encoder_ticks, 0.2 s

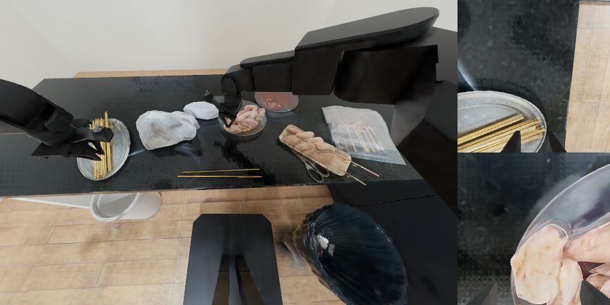R joints -82 6 109 -62 -92 16 70, 605 20 73, -9 3 -100, 94 -32 -10, 55. L joints 99 -82 -112 108 67 -60 -66, 390 396 161, -2 0 -100, -100 -4 2, 17. Torso joints 20. Base. Camera 218 25 478, 50 0 -87, 0 -100 0
1112,2120,3285,1346,996,2228,2841,55,3175,1116,775,3273,2805,1370,1298,17,20,0,0,2048

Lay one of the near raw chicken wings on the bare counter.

1112,2120,3288,1346,996,2225,2835,55,3175,1116,775,3273,2805,1370,1298,18,20,0,0,2048
